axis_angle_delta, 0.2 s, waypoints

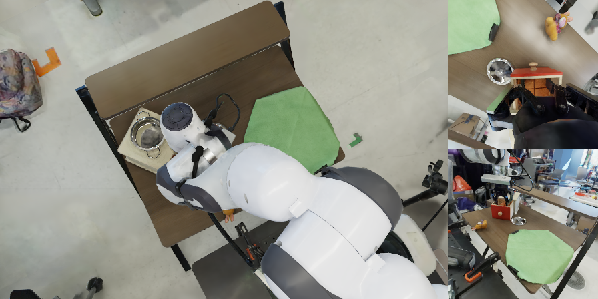R 584 184 79, -3 -3 -100, -59 81 0, 58. Camera 279 238 1197, 25 -13 -96, -45 -89 0

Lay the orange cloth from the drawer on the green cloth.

position: 0.9 0.6 -0.6; rotation: 0.55 -0.49 0.67 2.8; gripper: 5.8
